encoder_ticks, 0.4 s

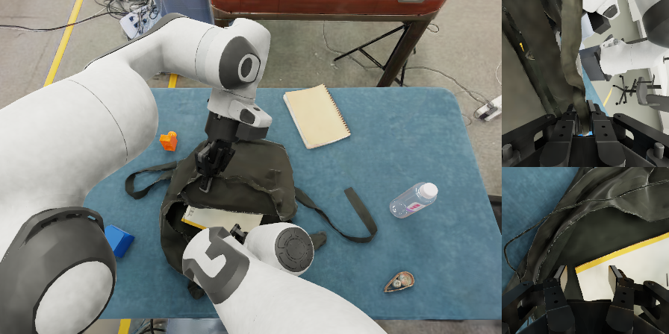R joints 50 10 -4 -152 84 176 133, 342 -2 53, 17 25 -95, 56 77 30, 50. L joints 2 38 -31 -83 12 64 47, 449 82 232, -73 30 -62, -48 42 77, 9. Camera 216 -19 861, 39 1 -92, 1 -100 -1
2619,2165,1998,316,3009,4054,3564,50,2072,2478,1699,1109,2184,2772,2582,9

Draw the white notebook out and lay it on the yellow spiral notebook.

2612,2221,2004,364,3112,4053,3456,50,2072,2478,1699,1109,2184,2772,2582,0
